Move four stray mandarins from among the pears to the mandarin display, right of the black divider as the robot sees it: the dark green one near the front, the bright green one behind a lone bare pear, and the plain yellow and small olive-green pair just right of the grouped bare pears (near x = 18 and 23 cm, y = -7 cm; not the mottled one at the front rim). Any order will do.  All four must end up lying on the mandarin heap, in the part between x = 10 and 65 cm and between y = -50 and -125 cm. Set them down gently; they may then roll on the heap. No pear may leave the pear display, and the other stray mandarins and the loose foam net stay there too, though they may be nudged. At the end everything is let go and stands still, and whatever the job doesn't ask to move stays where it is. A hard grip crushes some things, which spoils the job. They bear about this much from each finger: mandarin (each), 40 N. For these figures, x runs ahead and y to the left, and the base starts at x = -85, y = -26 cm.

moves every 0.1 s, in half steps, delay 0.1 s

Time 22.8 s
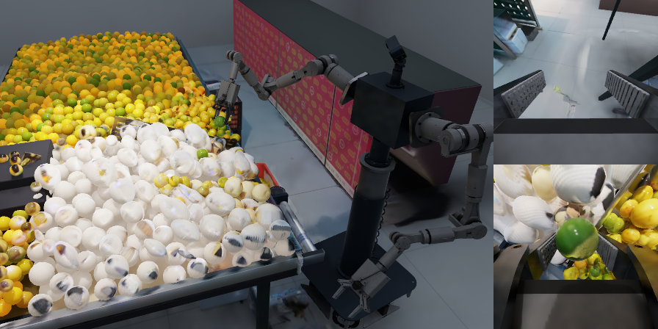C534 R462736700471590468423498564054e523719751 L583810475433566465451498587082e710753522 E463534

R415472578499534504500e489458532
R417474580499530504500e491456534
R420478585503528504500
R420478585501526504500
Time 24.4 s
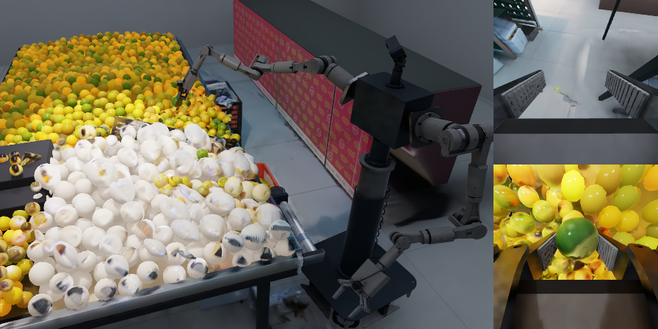C534 R400742757449586495480494598054e511694755 L583810475433566465451498587082e710753522 E463534

R491530497
R496524499
R498512498
hold
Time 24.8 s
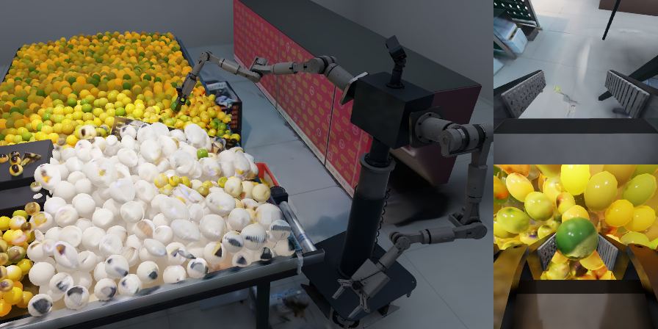C534 R399745757449586495480494598054e511695753 L583810475433566465451498587082e710753522 E463534

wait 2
R500498500502500500514
R500498500502500500514
R500498500500500500511
hold
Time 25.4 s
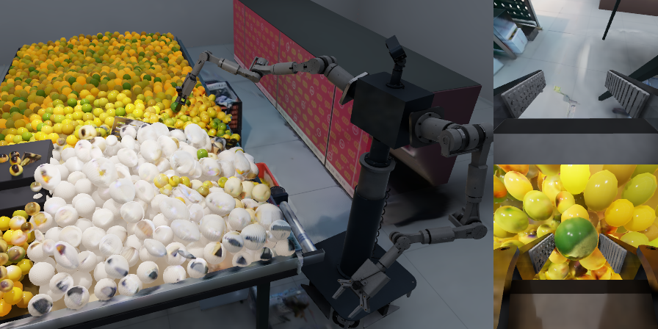C534 R399746757449586495480493598066e511695753 L583810475433566465451498587082e710753522 E463534

hold
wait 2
R514476502
R529452502
R543430491500502500500
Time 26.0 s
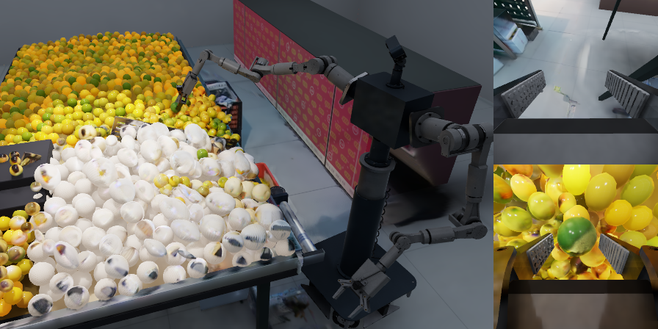C534 R402741756449586495480493598066e512696755 L583810475433566464451498587082e710753522 E463534

R560418481500504498500
R565436446500508498500
R567462419497514496500
R566474403497514496500
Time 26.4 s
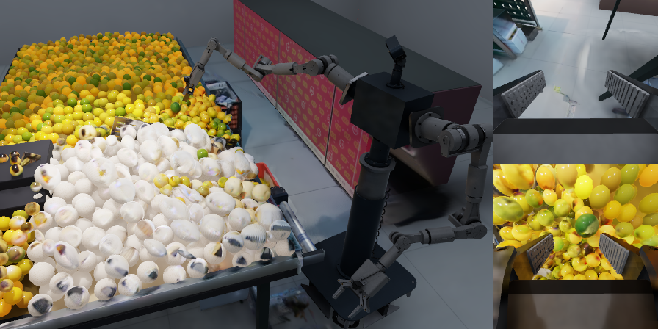C534 R416728746451587497488496599066e514697758 L583810475433566465451498587082e710753522 E463534

R563478397497514496500
R560480393495514495500
R560478394495514495500
R558476392497514496500
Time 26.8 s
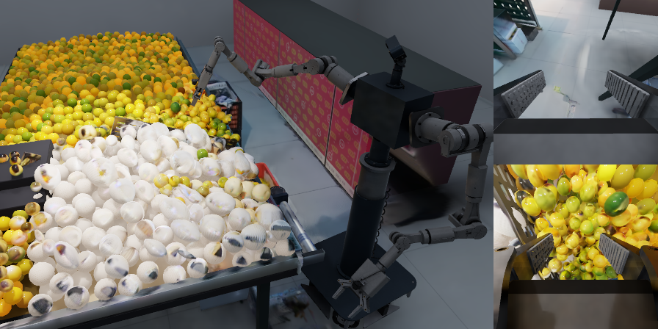C534 R431724724455589500500500600066e511700749 L583810475433566465451498587082e710753522 E463534

R556478390495516497500
R551478387495516495505
R549480383495516495505
R542480380493516495505
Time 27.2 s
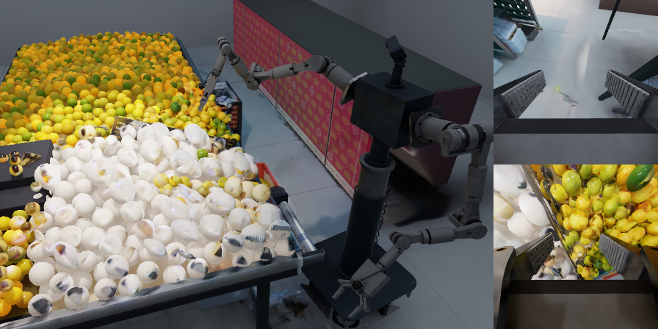C534 R443720700460591504515502599068e506699733 L583810475433566465451498587082e710753522 E463534

R540482378493516493500
R536484377495518493500
R531484374495518493500
R524484369493518493500
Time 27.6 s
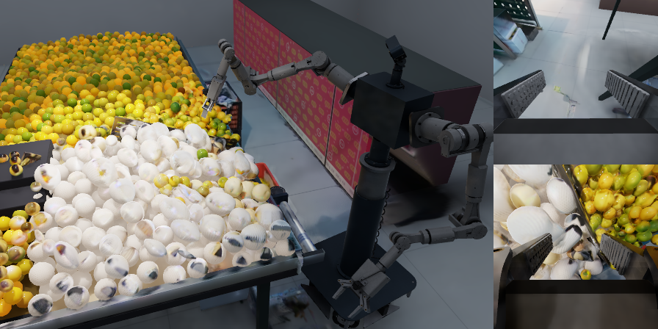C534 R450717675465594506530505595069e504695710 L583810475434566465451498587082e710753522 E463534

R518488370493520493500
R515502372495520493500
R513514375495520491500
R500548409495514493500
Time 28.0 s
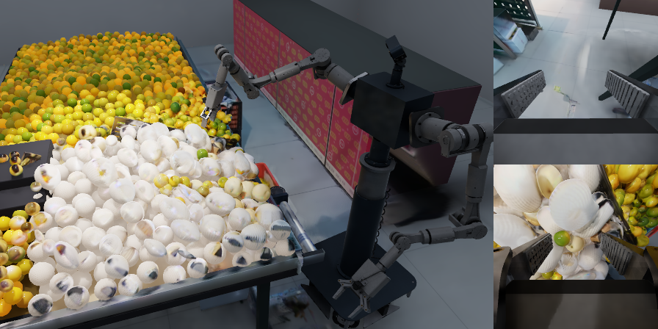C534 R453717652471596507544507589069e505691690 L583810475434566465451498587082e710753522 E463534

R489580443497508496500
R488572475
R491554495
R497530505
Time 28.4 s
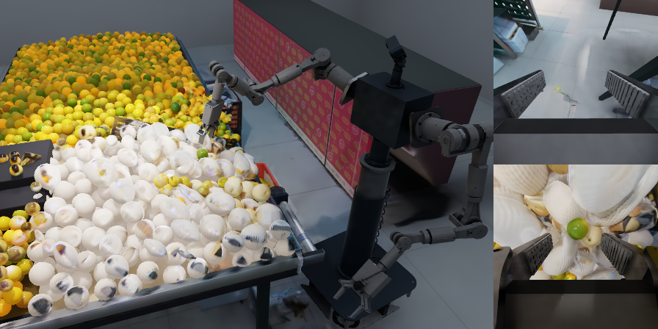C534 R450732640474596506549508587069e509694680 L584810475434566464451498587082e710753522 E463534

R500506502
R500500500
hold
R495520505
R489540506498500498500
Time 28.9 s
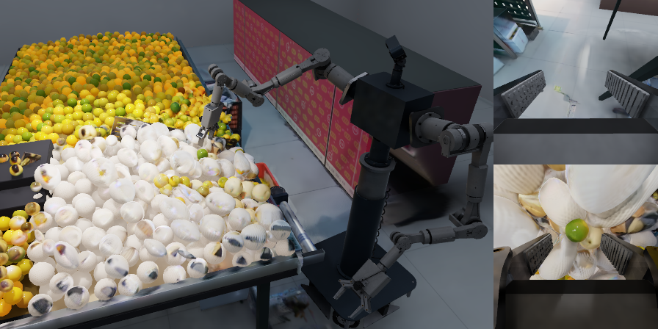C534 R449734641473596506549508587069e510697682 L584810475434566464451498587082e710753522 E463534

R489550506
R489550508
R493542505
R494532503
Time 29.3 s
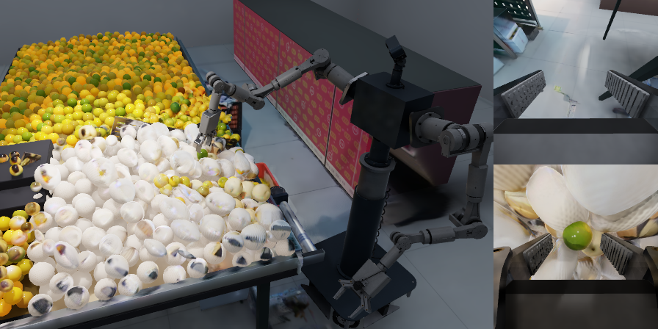C534 R447744642474596506550508586069e511701683 L584810475434566464451498587082e710753522 E463534

R494526503
R494524503
R494524503502500500495
R494522503502500500495
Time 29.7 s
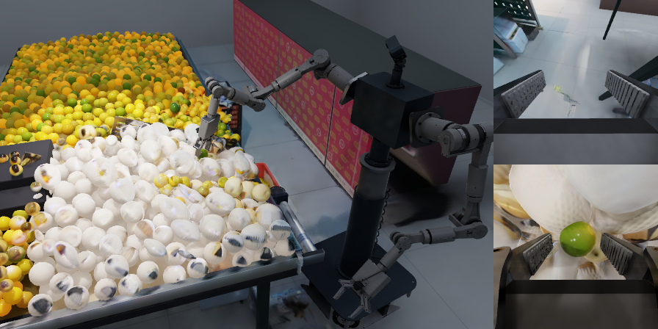C534 R446750642474596506549508587069e511703684 L584810475434566464451498587082e710753522 E463534

R498512500500500500495
R500502500500500500495
R500500500500500500495
R500500502500500500495
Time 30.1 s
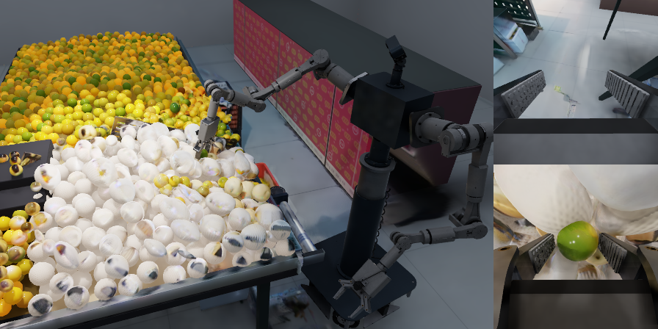C534 R445751642475597506549507587061e512704684 L584810475434566464451498587082e710753522 E463534

R500498502500500500495
R500498500500502500495
R500500500500500500495
R500500500500500500495
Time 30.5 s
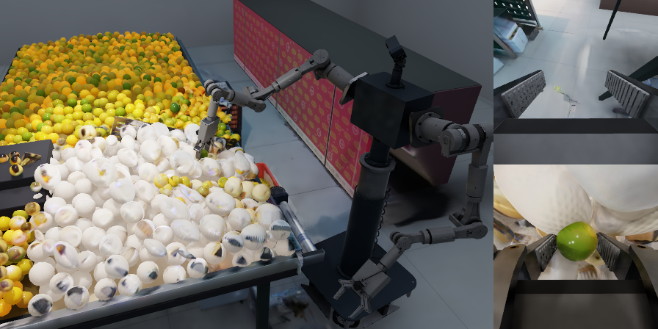C534 R445751642474596506550507586055e512704684 L584810475434566464451498587082e710753522 E463534

R500498502500500500495
R500498500500500500495
R500500500500500500495
R500500500500500500495
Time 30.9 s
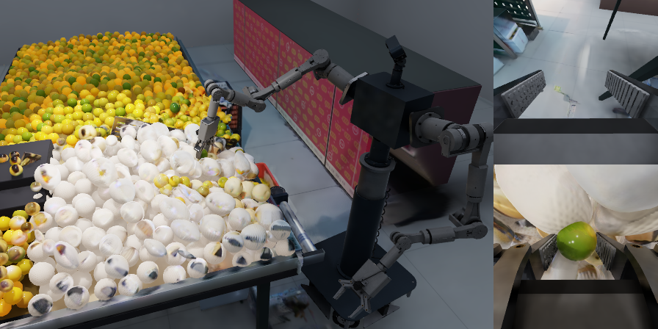C534 R445751642474596507550507586051e512704684 L584810475434566464451498587082e710753522 E463534

R500498500500500500495
R506478499500500500508
R510458499
R514438496
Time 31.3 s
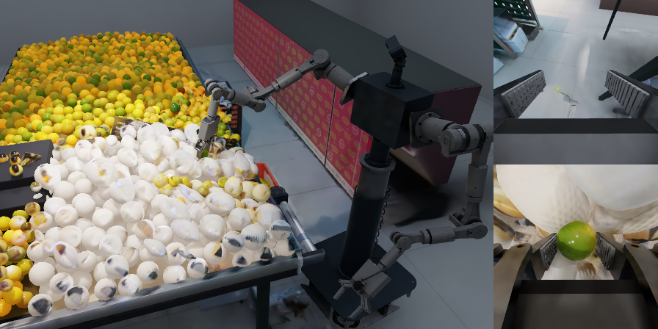C534 R447748642475597507550507587051e511702683 L584810475434566464451498587082e710753522 E463534

R517424495
R520408509
R520396523500498502500
R510422563501494504500
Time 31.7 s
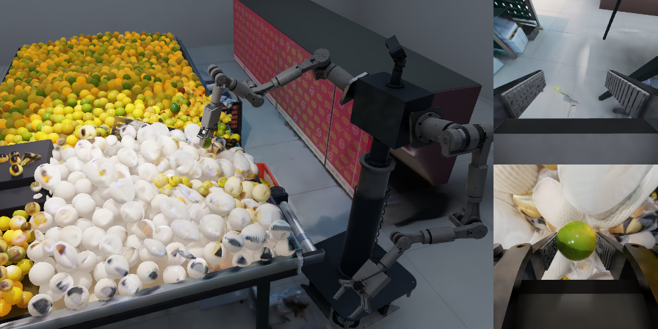C534 R452729644475597507549506587051e508696685 L584810475434566464451498587082e710753522 E463534

R497450600501490506500
R489474619505490505500
R488484623505492505500
R482490622505492503500
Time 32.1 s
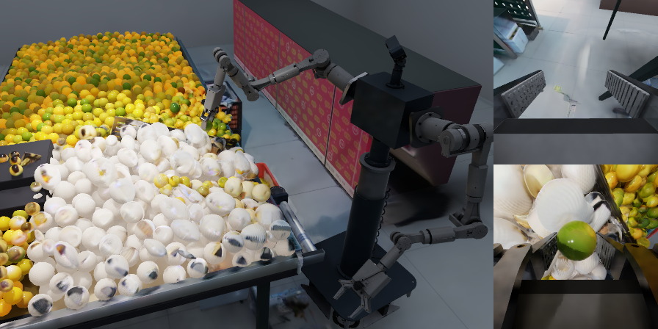C534 R451721667471595506541507591051e504695700 L584810475434566464451498587082e710753522 E463534

R476492623505490505500
R467496618503492506500
R457498618503492504500
R448502613505490503500
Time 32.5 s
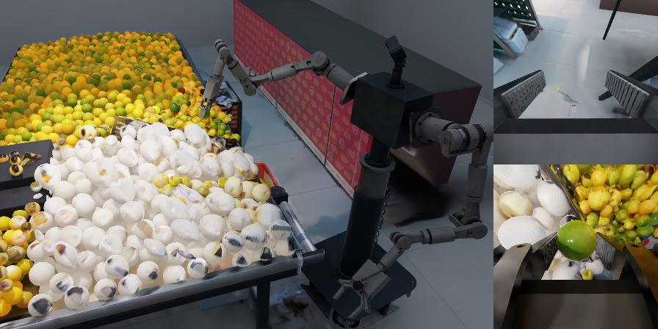C534 R444720691467594506533506594051e503697720 L583810475434566464451498587082e710753522 E463534

R441504606505492505500
R432508599505492503500
R425510594505492503500
R422512589503492504500
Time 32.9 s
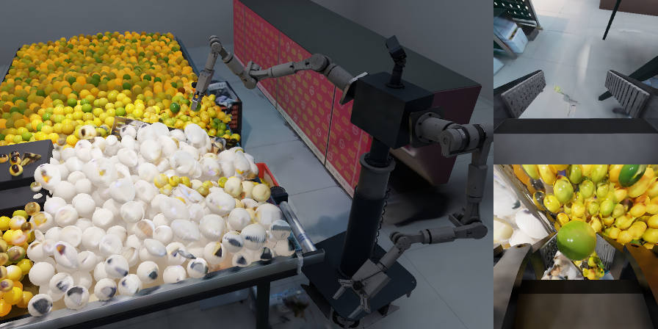C534 R429721713463593506525504597051e504694734 L583810475434566464451498587082e710753522 E463534

R422514587502492502500
R423520580502492502500
R425526576502492502500
R438548558502496502500
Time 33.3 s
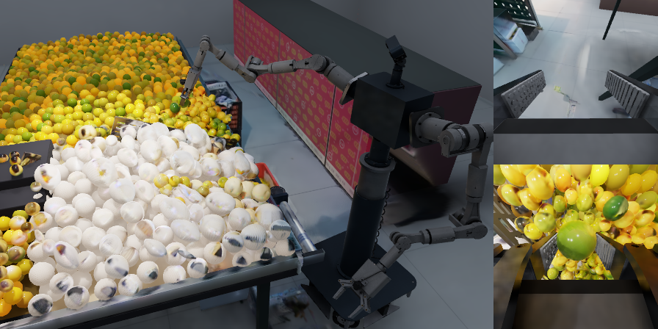C534 R411726730460592505517502598051e504690740 L583810475434566464451498587082e710753522 E463534

R454566541502498502500
R471576521
R483580507
R490566502
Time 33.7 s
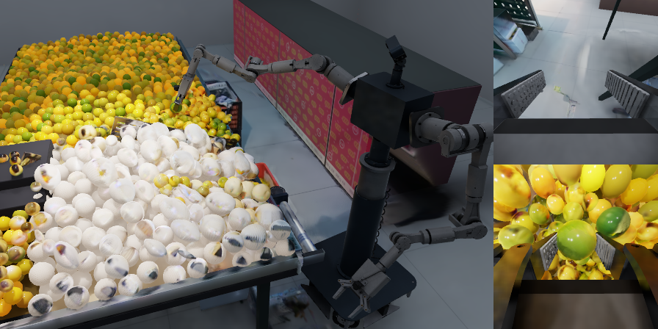C534 R403740736459591505517502599051e505691739 L583810475434566465451498587082e710753522 E463534

R494546501
R494532501
R496524499
R498512498
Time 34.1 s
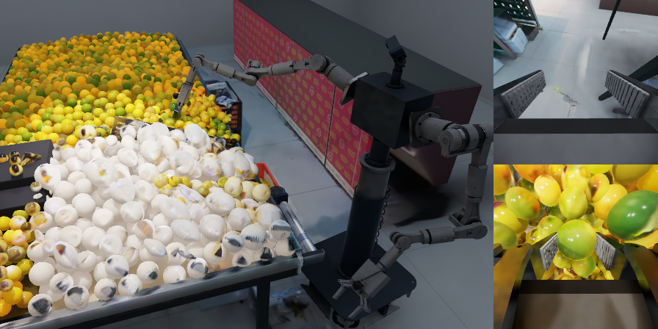C534 R401748736459591505517502599051e505694738 L583810475434566464451498587082e710753522 E463534

hold
hold
hold
R502498500500500498514
R502498500500500500514
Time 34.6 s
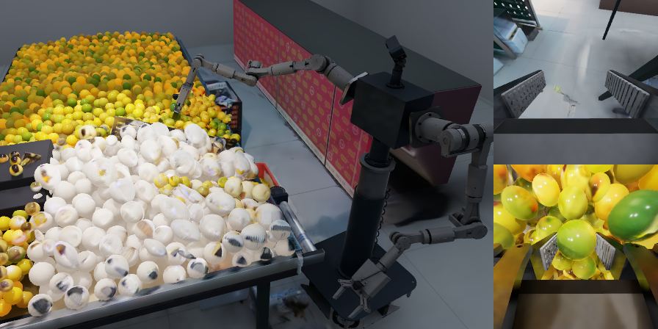C534 R401749736459591505516501599054e505694738 L583810475434566464451498587082e710753522 E463534

R500498500500500500511
hold
hold
hold
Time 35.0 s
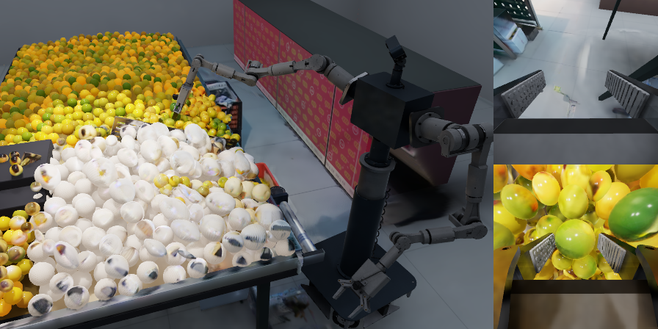C534 R401749736459591505517502599063e505693738 L583810475434566464451498587082e710753522 E463534

hold
R510474498
R522450497
R537430490
R550418480
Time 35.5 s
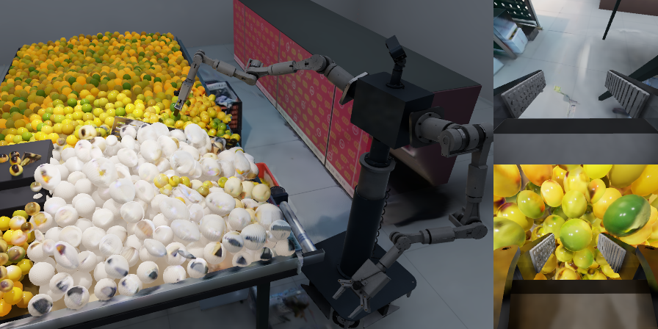C534 R405741735460591506516501599063e505693739 L583810475434566464451498587082e710753522 E463534

R564434456499502496500
R577456434497502492500
R577470421497502492500
R576478417497502492500
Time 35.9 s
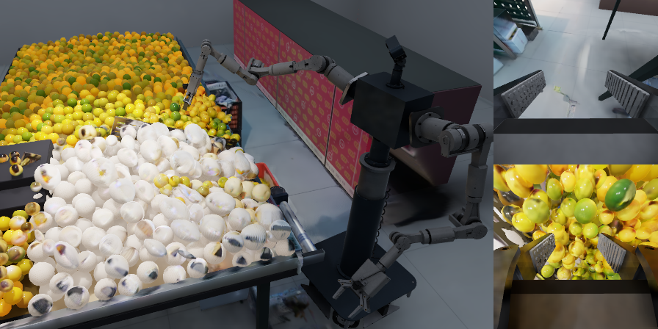C534 R423729723465594505519502598063e506695740 L583810475433566465451498587082e710753522 E463534

R577480411496502490500
R575482411496502490500
R570484406497502492505
R568486402497502492505
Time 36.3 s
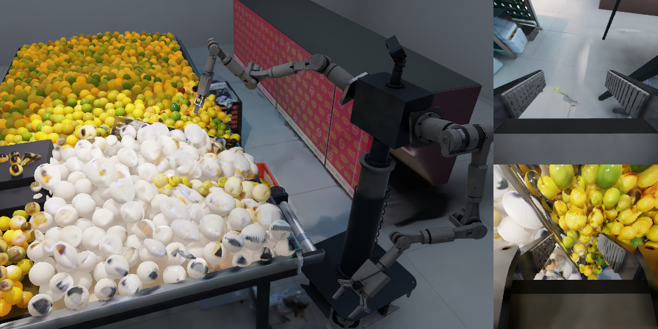C534 R440725703472596503522503598063e505697730 L583810475434566465451498587082e710753522 E463534

R563488395497502492505
R556490394497502492500
R552492391497500492500
R549496387497500492500
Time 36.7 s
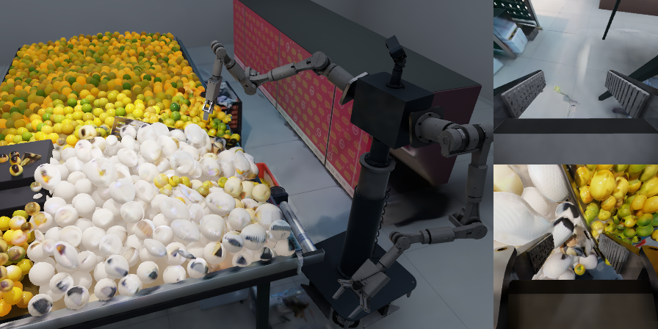C534 R453724681478598502524504597066e504697714 L583810475434566465451498587082e710753522 E463534

R545498384497500492500
R540500382497502492500
R536502381496502490500
R532504382497500492500
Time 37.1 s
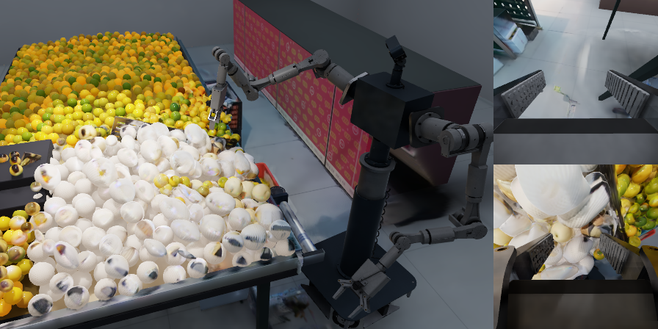C534 R462724657485599500527504596066e506696695 L583810475434566465451498587082e710753522 E463534

R532506382497500492500
R534504381497502492500
R534504381497502492500
R534504379497500492500
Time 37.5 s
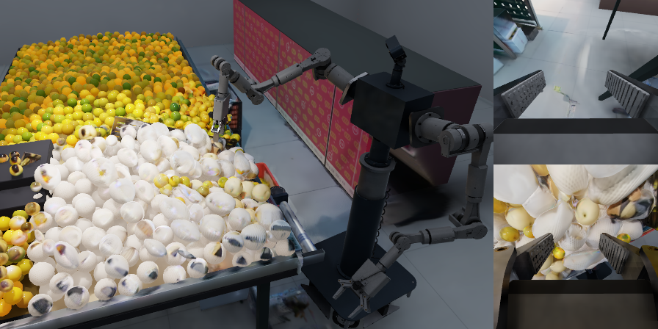C534 R467726635489599498528505596066e510692679 L583810475434566465451498587082e710753522 E463534

R531522386497500492500
R528540392499500492500
R521564424
R515580453499500496500
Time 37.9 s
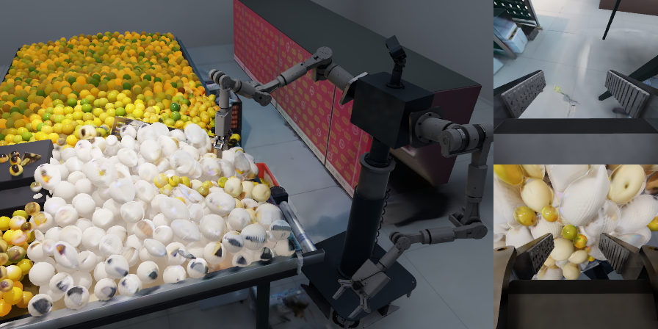C534 R473734609494600496529505596066e517688663 L583810475434566464451498587082e710753522 E463534

R507570479
R503554495
R500528500
R500506502
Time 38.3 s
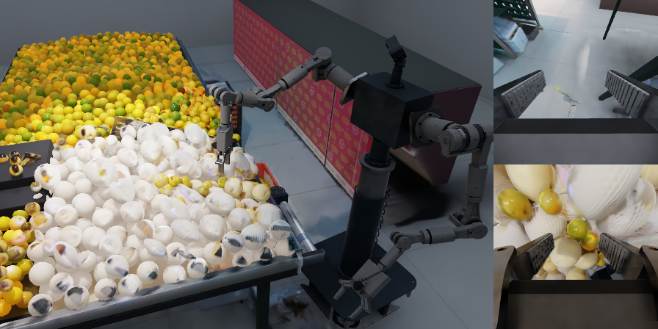C534 R474747607496600497529504595066e520692661 L584810475434566464451498587082e710753522 E463534

hold
hold
R500520498
R498540498
R498550500
